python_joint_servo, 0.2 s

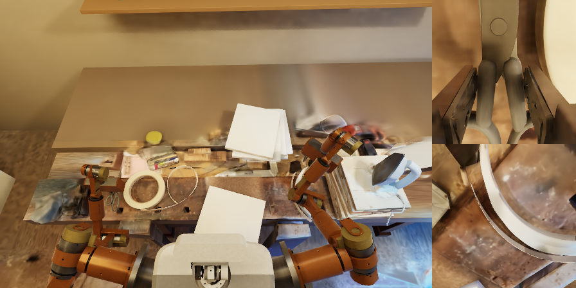R joints 142 -93 -48 -110 -41 148 -3, 431 -460 234, 1 1 -100, -72 -70 -1, 84. L joints 64 91 -102 -116 -11 138 -7, 359 511 114, 5 -3 -100, -7 -100 3, 24. Camera -88 -22 1299, 52 2 -85, 0 -100 -2
right.servo_j([2.472, -1.631, -0.846, -1.912, -0.713, 2.582, -0.057])
right.gripper.move(0.084)
left.servo_j([1.112, 1.597, -1.778, -2.020, -0.195, 2.400, -0.128])
left.gripper.move(0.024)

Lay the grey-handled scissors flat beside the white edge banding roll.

right.servo_j([2.475, -1.624, -0.846, -1.911, -0.714, 2.588, -0.062])
left.servo_j([1.155, 1.589, -1.846, -2.039, -0.145, 2.428, -0.080])
left.gripper.move(0.000)
